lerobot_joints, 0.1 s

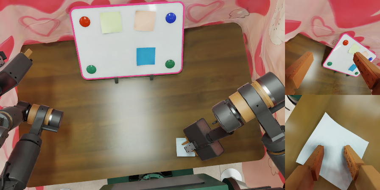R joints 20 120 80 113 -85 -50 -7, 163 -152 17, -21 46 -86, 91 42 1, 26. L joints -143 -99 111 -139 -6 143 -58, 480 346 372, 73 -19 -65, 21 -84 49, 53. Camera 199 24 1132, 17 -2 -98, -11 -99 0
{"right_j1.pos": 20.1, "right_j2.pos": 120.5, "right_j3.pos": 79.9, "right_j4.pos": 113.3, "right_j5.pos": -85.0, "right_j6.pos": -50.0, "right_j7.pos": -6.5, "right_grip.pos": 36, "left_j1.pos": -143.4, "left_j2.pos": -98.9, "left_j3.pos": 111.2, "left_j4.pos": -139.4, "left_j5.pos": -6.5, "left_j6.pos": 142.9, "left_j7.pos": -57.6, "left_grip.pos": 73}

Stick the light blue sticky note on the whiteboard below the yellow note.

{"right_j1.pos": 19.8, "right_j2.pos": 120.7, "right_j3.pos": 79.3, "right_j4.pos": 114.3, "right_j5.pos": -84.6, "right_j6.pos": -50.4, "right_j7.pos": -8.3, "right_grip.pos": 36, "left_j1.pos": -143.4, "left_j2.pos": -98.9, "left_j3.pos": 111.2, "left_j4.pos": -139.4, "left_j5.pos": -6.5, "left_j6.pos": 142.9, "left_j7.pos": -57.6, "left_grip.pos": 72}
